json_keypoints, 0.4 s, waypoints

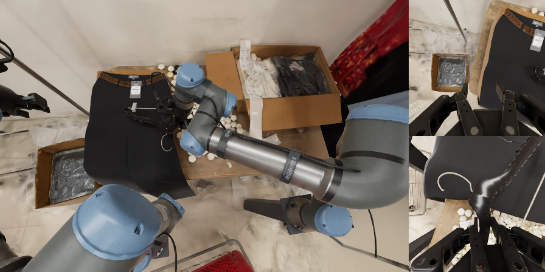R 465 175 322, -6 21 -98, 95 30 1, 28. L 497 640 469, 17 3 -99, 18 -98 0, 60. Camera 161 140 1032, 31 -10 -95, -14 -99 6
{"right": {"points": [472.2, 150.0, 439.4, 442.5, 167.6, 322.1, 488.3, 182.0, 322.4]}, "left": {"points": [476.6, 636.4, 587.6, 504.1, 600.8, 469.4, 489.5, 679.2, 469.3]}}

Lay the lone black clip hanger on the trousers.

{"right": {"points": [502.2, 279.1, 424.7, 479.6, 298.6, 307.3, 510.0, 307.5, 307.3]}, "left": {"points": [476.4, 636.4, 587.6, 504.0, 600.9, 469.4, 489.4, 679.1, 469.3]}}
